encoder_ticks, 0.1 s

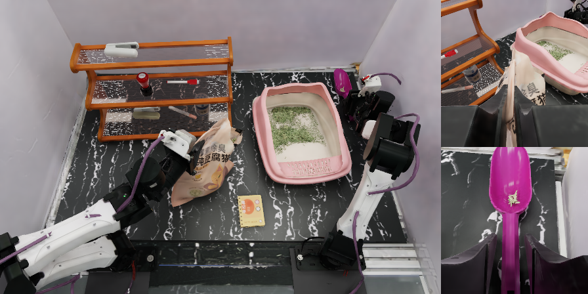R joints -24 132 77 36 -27 -10, 570 -480 40, 95 8 -30, 9 -100 3, 38. L joints -52 51 34 18 -18 5, 244 69 272, 82 -57 2, -56 -82 -8, 6. Camera -166 10 934, 51 1 -86, 0 -100 -1
1776,3550,2919,2453,1743,1938,38,1451,2629,2434,2255,1847,2103,6

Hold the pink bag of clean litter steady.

1760,3612,2855,2726,1696,2014,38,1452,2630,2376,2308,1877,2085,39
